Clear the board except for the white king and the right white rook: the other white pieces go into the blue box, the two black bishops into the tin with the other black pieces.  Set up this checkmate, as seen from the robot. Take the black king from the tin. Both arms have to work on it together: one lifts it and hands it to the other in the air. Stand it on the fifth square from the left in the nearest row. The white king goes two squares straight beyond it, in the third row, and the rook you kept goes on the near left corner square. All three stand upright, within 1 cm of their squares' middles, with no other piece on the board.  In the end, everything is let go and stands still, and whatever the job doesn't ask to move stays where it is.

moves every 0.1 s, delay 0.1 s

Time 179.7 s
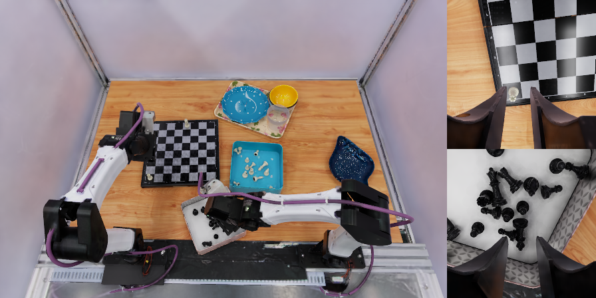C560 R499729316468588535572499569032 L438713373507586551599500488025

R495508504 L540497564495501501500
R495507504 L539492568498500501500
R494506505 L536491565500500501500
R494505506 L533494559
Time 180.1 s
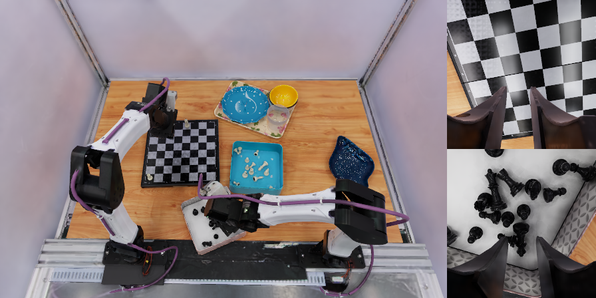C560 R499732316468588535572499569032 L449715393509588546599499483025

R494505507 L526503547
R495506507 L521510539498498502500
R495505507 L514520529498497502500
R495505507 L509526523499497502500
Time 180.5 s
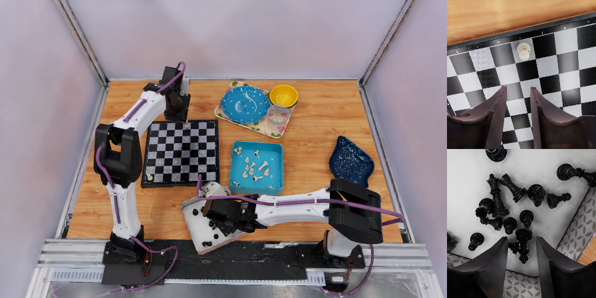C560 R497734316468588535572499569032 L457718410510588546598499481025

R496503506 L505524516500497501500
R497501506 L505517517502497501500
R498499505 L505506517504497500500
R499499505 L505501517505497500500
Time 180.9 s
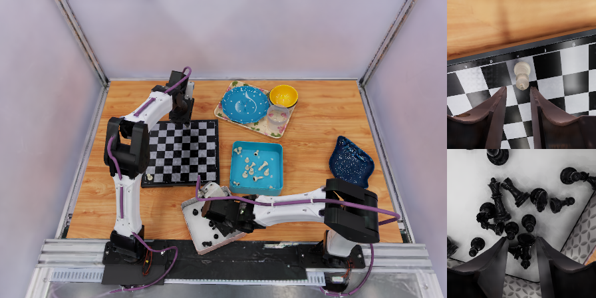C560 R496735316467588535572499569032 L458730413508591541598500481025

R499499505 L505494515505497500500
R499499505 L504490513505497500500
R500499505 L504489511505497500500
R500499504 L503489510504497500500
